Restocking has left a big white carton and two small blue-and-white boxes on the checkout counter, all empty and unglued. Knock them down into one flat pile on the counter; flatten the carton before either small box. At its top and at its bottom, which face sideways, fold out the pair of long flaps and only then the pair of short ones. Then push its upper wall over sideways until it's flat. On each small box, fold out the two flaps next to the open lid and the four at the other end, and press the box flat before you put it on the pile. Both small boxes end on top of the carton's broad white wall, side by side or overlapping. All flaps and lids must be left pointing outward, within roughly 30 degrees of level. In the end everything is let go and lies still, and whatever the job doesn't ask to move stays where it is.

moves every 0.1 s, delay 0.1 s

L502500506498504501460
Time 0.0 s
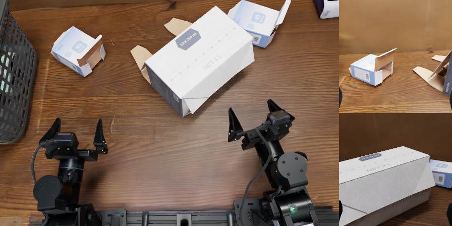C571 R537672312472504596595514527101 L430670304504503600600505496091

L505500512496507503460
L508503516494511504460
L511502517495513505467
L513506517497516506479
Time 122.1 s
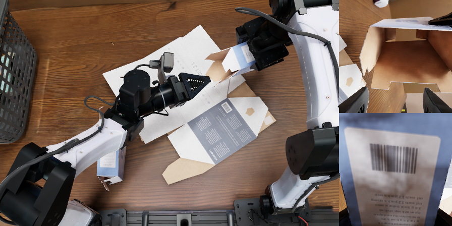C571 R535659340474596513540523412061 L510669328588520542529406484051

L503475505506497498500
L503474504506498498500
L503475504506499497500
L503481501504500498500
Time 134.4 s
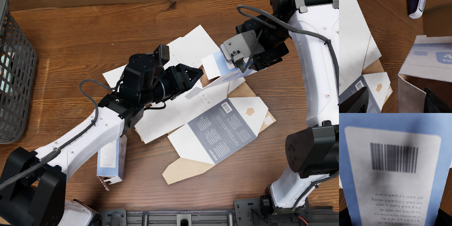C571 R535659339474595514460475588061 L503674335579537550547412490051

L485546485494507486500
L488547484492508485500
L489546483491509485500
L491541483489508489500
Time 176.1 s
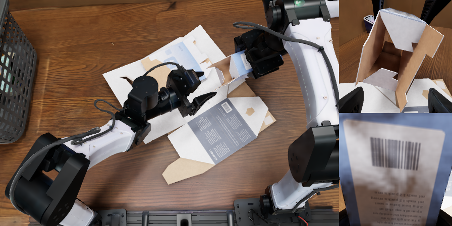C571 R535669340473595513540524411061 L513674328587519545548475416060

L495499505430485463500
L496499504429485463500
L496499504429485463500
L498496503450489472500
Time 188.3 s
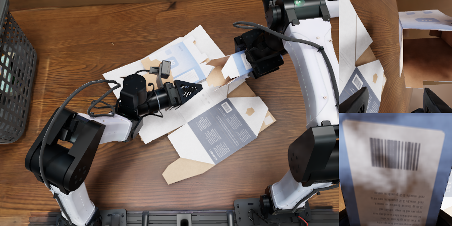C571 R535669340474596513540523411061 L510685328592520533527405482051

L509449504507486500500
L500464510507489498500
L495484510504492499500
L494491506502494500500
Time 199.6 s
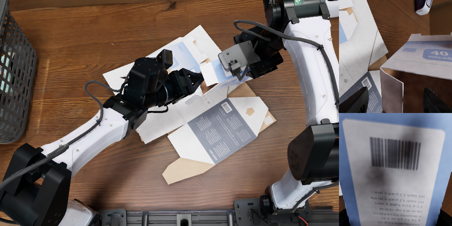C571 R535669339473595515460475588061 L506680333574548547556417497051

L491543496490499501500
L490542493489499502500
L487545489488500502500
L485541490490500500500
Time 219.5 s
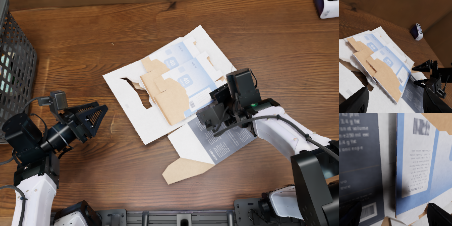C571 R524703328468579552460439569063 L443670313568522570564436458051

R500435495521498511500
R501444481519498511500
R504453468516498511500
R503472473509499508500
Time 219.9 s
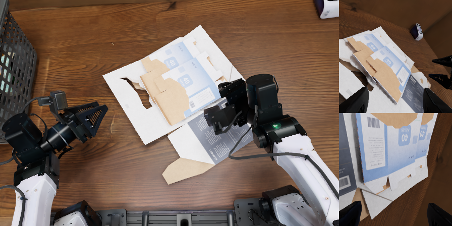C571 R526684323460561568467421552063 L443670313568522570564436458051

R499486487504499505500
R498500495
R499504495
R499503496
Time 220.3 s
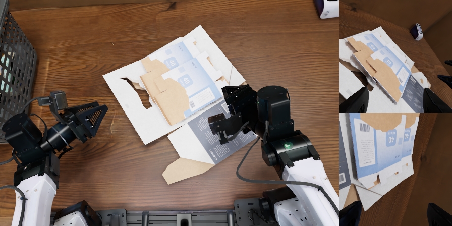C571 R526682321458559569468419549063 L443670313568522570564436458051

R500502496
R500501497
hold
hold
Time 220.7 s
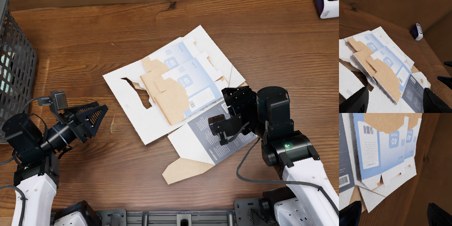C571 R525683320458560568469420551063 L443670313568522570564436458051

hold
hold
hold
hold
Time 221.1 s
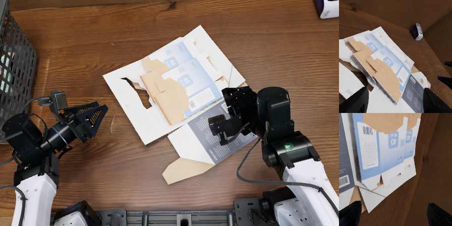C571 R526682320458559568470420551063 L443670313568522570564436458051

hold
hold
hold
hold
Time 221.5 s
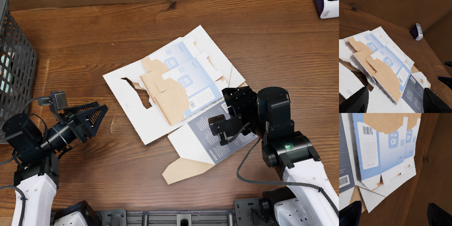C571 R526682320458559568470420551063 L443670313568522570564436458051

hold
hold
hold
hold
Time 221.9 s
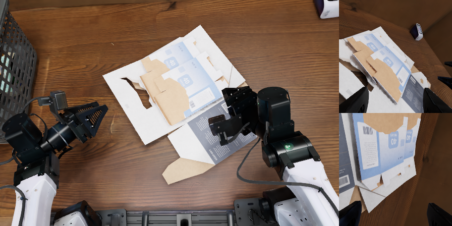C571 R526682320458559568470420551063 L443670313568522570564436458051

hold
hold
hold
hold
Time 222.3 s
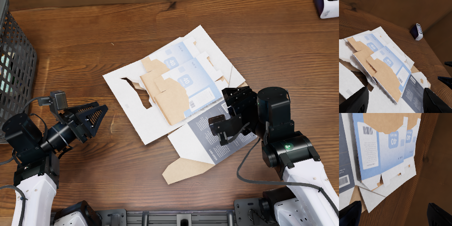C571 R526682320458559568470420551063 L443670313568522570564436458051

done
